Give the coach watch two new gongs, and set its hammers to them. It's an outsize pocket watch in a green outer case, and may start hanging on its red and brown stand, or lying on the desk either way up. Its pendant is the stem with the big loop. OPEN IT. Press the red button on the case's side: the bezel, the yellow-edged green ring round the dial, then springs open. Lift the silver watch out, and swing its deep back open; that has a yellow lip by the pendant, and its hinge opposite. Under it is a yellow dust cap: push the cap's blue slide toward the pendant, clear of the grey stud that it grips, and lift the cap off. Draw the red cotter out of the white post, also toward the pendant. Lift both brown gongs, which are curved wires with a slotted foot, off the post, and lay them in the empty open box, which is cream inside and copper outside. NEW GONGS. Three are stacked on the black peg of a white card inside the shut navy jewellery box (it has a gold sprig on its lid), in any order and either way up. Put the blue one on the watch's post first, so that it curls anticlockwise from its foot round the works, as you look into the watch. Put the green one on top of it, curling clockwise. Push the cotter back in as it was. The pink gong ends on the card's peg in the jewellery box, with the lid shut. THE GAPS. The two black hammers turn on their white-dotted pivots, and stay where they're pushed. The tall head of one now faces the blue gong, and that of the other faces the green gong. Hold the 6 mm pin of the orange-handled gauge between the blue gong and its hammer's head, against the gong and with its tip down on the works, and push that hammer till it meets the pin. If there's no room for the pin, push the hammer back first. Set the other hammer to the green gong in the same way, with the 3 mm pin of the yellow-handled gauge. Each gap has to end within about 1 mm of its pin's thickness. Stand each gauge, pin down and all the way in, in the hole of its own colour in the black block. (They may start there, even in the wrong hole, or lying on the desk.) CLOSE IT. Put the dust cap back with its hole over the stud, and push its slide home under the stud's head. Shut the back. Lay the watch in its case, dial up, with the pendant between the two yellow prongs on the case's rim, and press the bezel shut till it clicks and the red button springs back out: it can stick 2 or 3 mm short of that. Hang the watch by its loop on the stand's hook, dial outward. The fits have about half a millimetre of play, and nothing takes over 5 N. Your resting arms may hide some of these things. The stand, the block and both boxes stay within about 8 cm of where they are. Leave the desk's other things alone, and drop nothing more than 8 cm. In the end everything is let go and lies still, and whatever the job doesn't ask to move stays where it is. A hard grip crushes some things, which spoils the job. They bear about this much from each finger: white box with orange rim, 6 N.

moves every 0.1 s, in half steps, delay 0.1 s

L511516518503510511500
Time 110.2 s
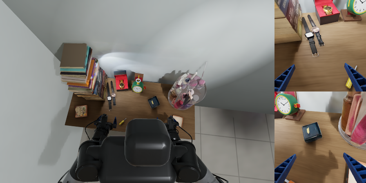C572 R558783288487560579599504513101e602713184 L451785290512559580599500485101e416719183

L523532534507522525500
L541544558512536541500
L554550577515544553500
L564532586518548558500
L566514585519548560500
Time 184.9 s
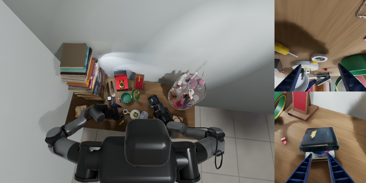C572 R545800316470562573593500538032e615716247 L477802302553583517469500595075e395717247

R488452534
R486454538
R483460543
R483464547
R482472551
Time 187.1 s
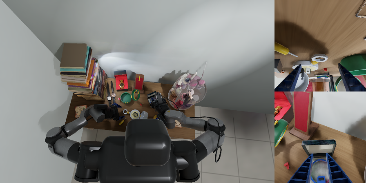C572 R540789328472566570593500537027e612710259 L477802302553583517469500595075e395717247

R520546454463500484500
R514532469472498487500
R510522480480498490500
R507512492491500495500
hold
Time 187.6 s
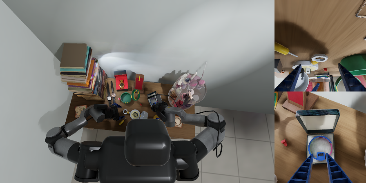C572 R544797319479583552593500538027e612706264 L477802302553583517469500595075e395717247

hold
hold
hold
R501516504498498499500
R499530510498494499500
R500528506
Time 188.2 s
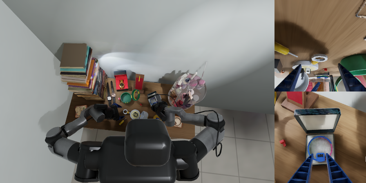C572 R544800320478583551592500539027e611706265 L477802302553583517469500595075e395717247

R501522502
R501518498
R501514498
R500508500
R500502500
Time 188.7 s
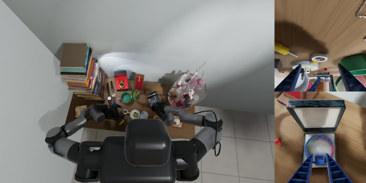C572 R544804321478583551592500540027e610708265 L477802302553583517469500595075e395717247

hold
hold
R501500498500500500482
R500500500500500500482
R498500499500500500489
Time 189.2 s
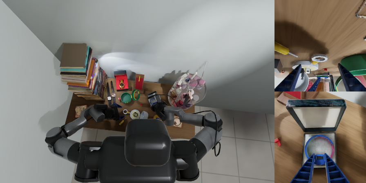C572 R544804321478583551592500540020e610708265 L477802302553583517469500595075e395717247

R500500500500500500489
R500500500500500500489
hold
R500496500
R500490500
R500482500
R501476502
R501484504
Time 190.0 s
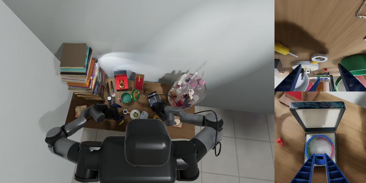C572 R544802320478583551592500540020e610707265 L477802302553583517469500595075e395717247

R501492504
R499496504
R501498504
R501498504
R501498504
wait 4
R484480483493508515490 L497482495492498485460
